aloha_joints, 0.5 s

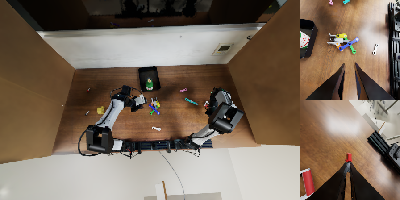R joints -32 110 73 -77 27 108, 182 -453 86, -54 -19 -82, -65 71 26, 8. L joints -12 90 62 -50 36 61, 280 86 141, 3 -61 -79, -98 -19 11, 22. Camera 28 26 910, 37 0 -93, -4 -100 -1
[-0.212, 1.564, 1.079, -0.866, 0.628, 1.064, 0.23, -0.555, 1.928, 1.281, -1.336, 0.470, 1.887, 0.08]

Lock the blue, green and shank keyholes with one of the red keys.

[-0.117, 1.285, 0.959, -0.991, 0.705, 0.994, 0.23, -0.499, 1.791, 1.173, -1.284, 0.402, 1.715, 0.00]
